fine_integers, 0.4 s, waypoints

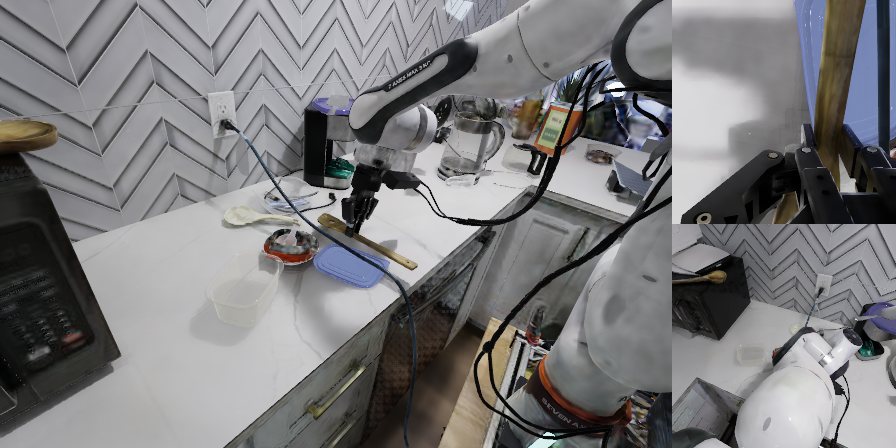R 505 -65 52, -1 31 -95, 4 95 31, 23. Camera 163 511 504, 47 -69 -55, -80 -60 7
50469,-6463,5165,-627,-30887,-4903,2338

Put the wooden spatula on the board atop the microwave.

50119,-6927,6405,-627,-30917,-4588,24
